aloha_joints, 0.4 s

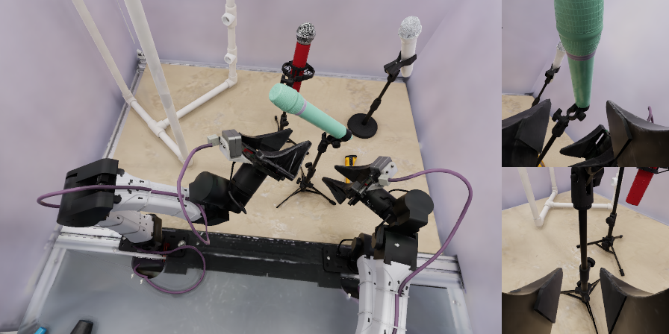R joints -10 8 17 -6 -60 1, 177 -185 220, 65 76 0, 76 -65 0, 47. L joints -78 80 40 79 -36 -12, 170 -59 378, 70 -51 51, -72 -46 53, 67. Camera -161 10 869, 46 3 -89, 9 -100 2
[-1.365, 1.396, 0.700, 1.377, -0.620, -0.216, 0.74, -0.174, 0.145, 0.290, -0.113, -1.045, 0.024, 0.52]

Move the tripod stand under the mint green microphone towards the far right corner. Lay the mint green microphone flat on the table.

[-1.327, 1.420, 0.775, 1.300, -0.585, -0.245, 0.73, 0.040, 0.238, 0.285, -0.022, -0.826, 0.012, 0.51]
